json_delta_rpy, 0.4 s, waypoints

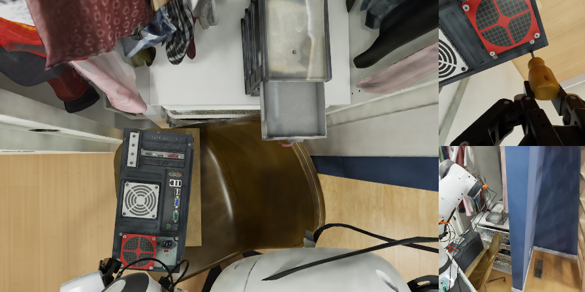R 58 405 -6, 4 26 -96, -99 12 -1, 26. Camera 372 317 731, 5 -7 -100, 37 -93 8

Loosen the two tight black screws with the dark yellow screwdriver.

{"arm": {"position": {"x": 2.4, "y": -9.2, "z": 1.8}, "rotation": {"roll": -0.4, "pitch": 0.9, "yaw": 21.4}, "grip": 0.00}}
